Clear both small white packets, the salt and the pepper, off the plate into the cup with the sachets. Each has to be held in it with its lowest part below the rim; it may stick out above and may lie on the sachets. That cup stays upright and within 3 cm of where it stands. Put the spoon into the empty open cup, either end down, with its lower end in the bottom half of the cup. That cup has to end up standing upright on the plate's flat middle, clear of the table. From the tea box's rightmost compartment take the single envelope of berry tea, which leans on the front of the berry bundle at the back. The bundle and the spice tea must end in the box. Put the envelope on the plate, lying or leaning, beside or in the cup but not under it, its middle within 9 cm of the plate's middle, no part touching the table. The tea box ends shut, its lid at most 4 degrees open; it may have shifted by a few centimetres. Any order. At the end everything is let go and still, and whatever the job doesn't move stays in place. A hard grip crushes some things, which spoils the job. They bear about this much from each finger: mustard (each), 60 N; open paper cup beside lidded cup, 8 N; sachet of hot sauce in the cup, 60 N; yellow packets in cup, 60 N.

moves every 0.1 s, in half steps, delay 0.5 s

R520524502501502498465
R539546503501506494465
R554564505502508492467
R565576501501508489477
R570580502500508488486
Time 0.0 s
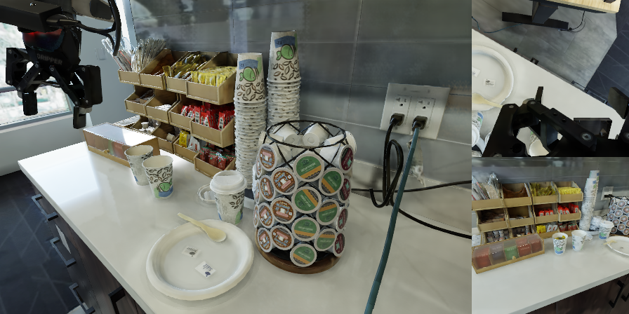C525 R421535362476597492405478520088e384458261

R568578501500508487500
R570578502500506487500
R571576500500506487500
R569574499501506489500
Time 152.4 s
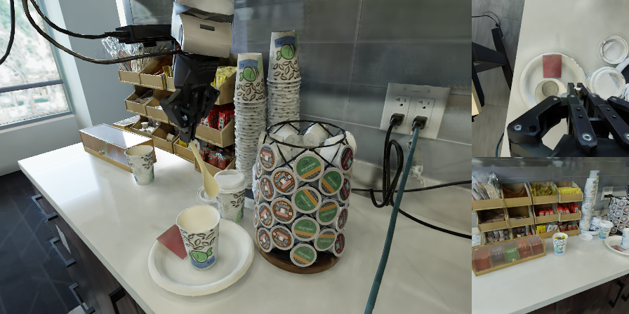C525 R472547373473595516554501584010e382464313

R486496501504502502491e487498495
R486496501
R486494508
R488494514
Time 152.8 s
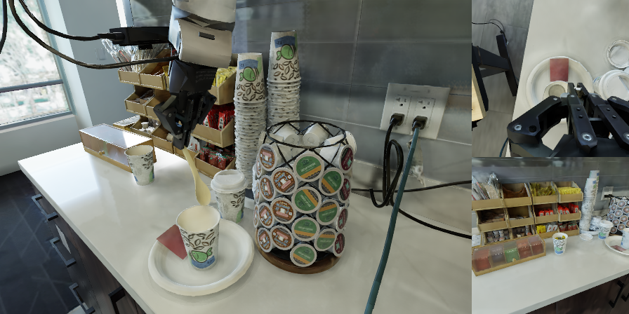C525 R471548369470594518554501584010e383463310

R490494518
R491494520
R492494519
R495494518
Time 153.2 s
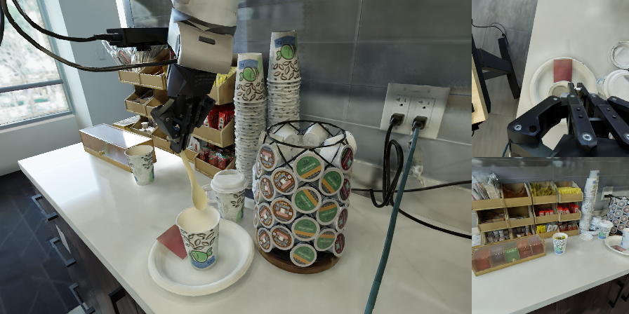C525 R470548366468593519554502584010e383463309

R499496511
R503500504
R504500500
R504502500
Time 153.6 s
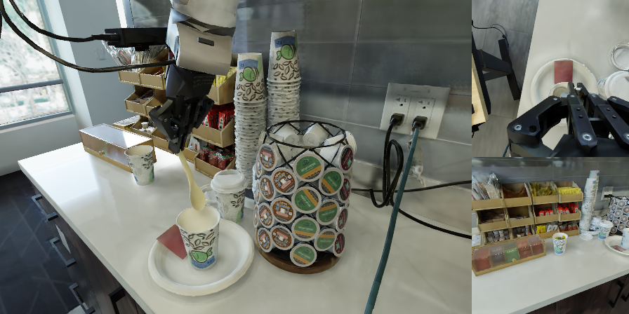C525 R469548367467592520554501584010e382463309

R504502500
R504502502
hold
hold
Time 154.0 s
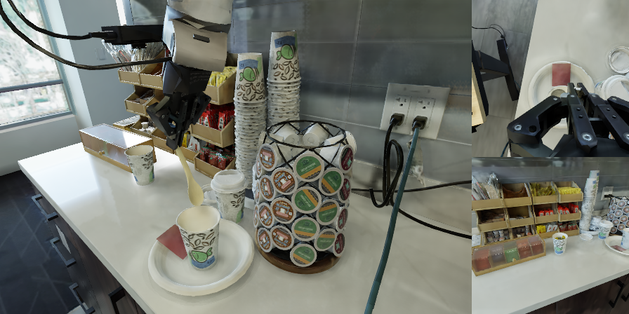C525 R468547368468593520554500584010e381463309

hold
hold
R500530500
R502560501
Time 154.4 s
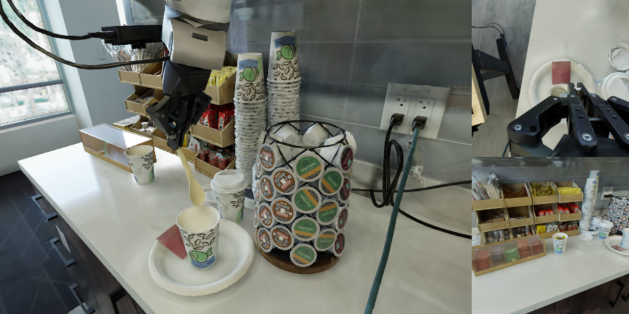C525 R469547368469593520555500584010e380463310

R500566500
R501578498
R504584497504496505491
R505570498505496503491
R503570499507494504491
R504562500507494504491
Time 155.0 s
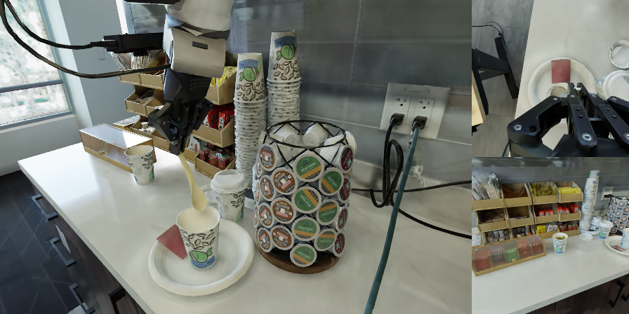C525 R469554368470594519556501583010e381463311

R504560502505494503491
R502546501505494503491
R502538501506494501491
R500532500506494501491
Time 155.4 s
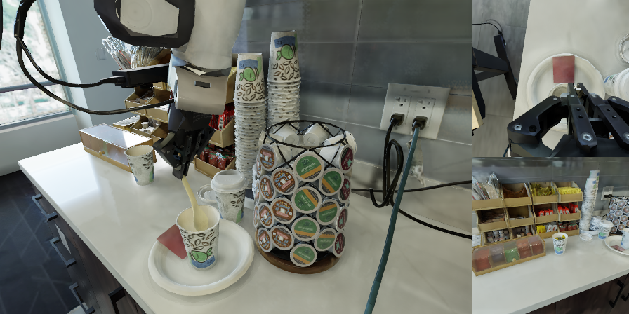C525 R469564367470594519557502582010e384464311

R501530498506494501491
R499526497505494503491
R500524496505494503491
R502522496504494502491
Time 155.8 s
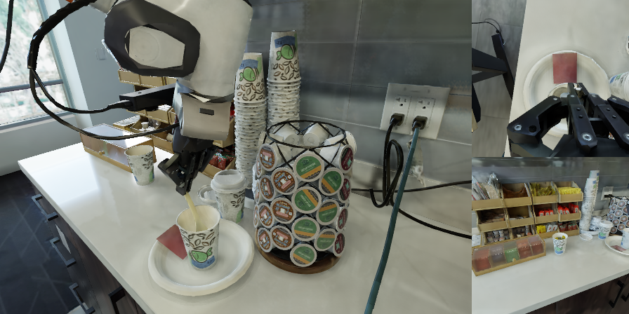C525 R470572368470593519557502582010e387464311

R502524496504494500491
R500524496504494500491
R500520496504494500491
R501514494502494501491
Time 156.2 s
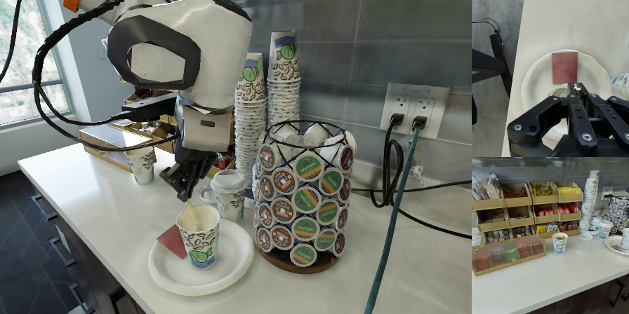C525 R470576368470593519557501582010e388464312

R501510494502494501491
R502508492502494501491
R504506493503494499491
R503506495503494499491
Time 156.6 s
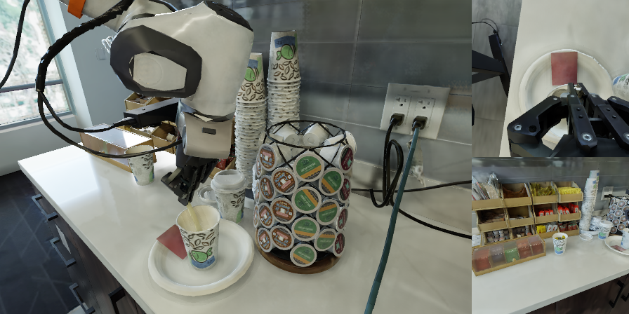C525 R469578368469593520557501582010e389465313

R501506494502494501491
R500506496
R499504497
hold
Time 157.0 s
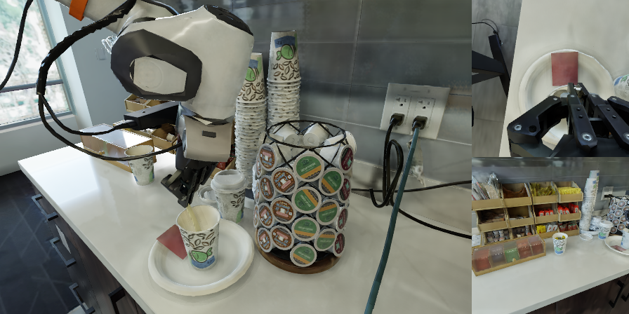C525 R469579368469593520557501582010e390465313

hold
R497498501500500500527
R498498499500500500527
R498498499500500500526
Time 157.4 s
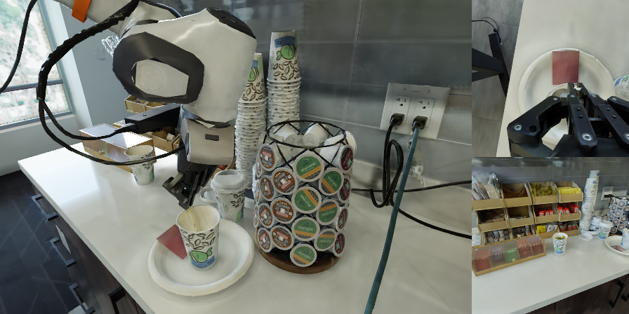C525 R470580367469593521555500584010e390465313

R498498499500500500516
R498498499500500500508
hold
hold
